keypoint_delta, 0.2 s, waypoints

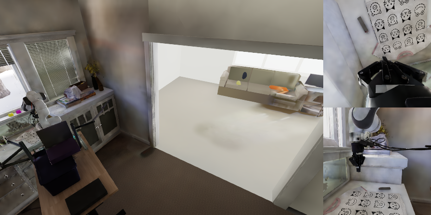R -1820 1331 1843, 1 100 -1, -72 0 -69, 2. Camera 1477, 0 52 85, 100 0 0

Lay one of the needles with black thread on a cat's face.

R480600473499500496500500510
